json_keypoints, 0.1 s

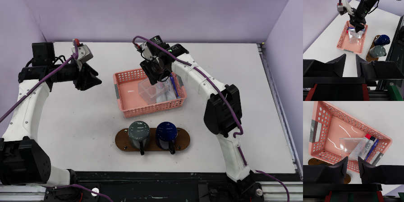R 434 -8 134, 40 30 -87, 62 -79 1, 37. L 351 203 265, 43 -80 -41, -88 -47 0, 33. Camera -167 0 952, 52 1 -86, 0 -100 -1
{"right": {"points": [386.0, -44.1, 238.4, 416.1, 14.6, 134.2, 451.0, -30.1, 134.5]}, "left": {"points": [299.2, 299.4, 314.3, 327.7, 190.7, 264.5, 374.6, 215.9, 264.8]}}

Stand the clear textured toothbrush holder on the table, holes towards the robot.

{"right": {"points": [384.5, -44.7, 231.4, 413.9, 13.8, 126.9, 449.3, -31.2, 127.3]}, "left": {"points": [299.2, 299.3, 314.4, 327.5, 190.6, 264.6, 374.7, 216.0, 264.7]}}
